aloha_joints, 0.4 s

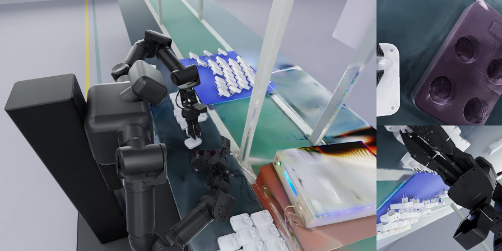R joints 10 -33 12 -114 14 -32 45, 349 -2 163, 28 94 -18, 63 -4 77, 108. L joints 69 113 58 -137 81 54 -2, 301 146 71, 10 -32 -94, -95 -32 1, 14. Camera 22 -679 1002, 20 69 -70, 96 -28 0
[1.205, 1.966, 1.009, -2.395, 1.416, 0.943, -0.034, 0.13, 0.174, -0.578, 0.214, -1.991, 0.246, -0.558, 0.781, 1.00]

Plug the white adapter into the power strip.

[1.170, 1.908, 1.034, -2.371, 1.462, 0.932, -0.126, 0.00, 0.159, -0.579, 0.212, -1.982, 0.259, -0.596, 0.772, 1.00]
